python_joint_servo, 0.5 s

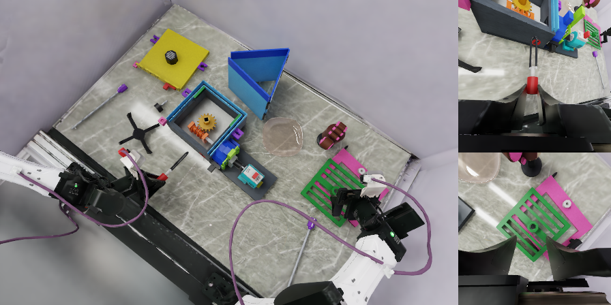R joints -23 118 88 -36 -38 -51, 460 -409 86, 54 45 -71, 62 -79 -2, 69. L joints -73 55 19 -8 -46 -61, 165 98 93, 82 -28 -49, -8 -92 39, 24. Camera 201 -149 883, 20 15 -97, 58 -81 0
right.servo_j([-0.397, 2.060, 1.544, -0.626, -0.662, -0.898])
right.gripper.move(0.069)
left.servo_j([-1.275, 0.967, 0.339, -0.142, -0.795, -1.066])
left.gripper.move(0.024)

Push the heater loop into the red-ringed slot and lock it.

right.gripper.move(0.070)
left.servo_j([-1.265, 1.286, 0.225, 0.388, -0.814, -1.071])
left.gripper.move(0.010)
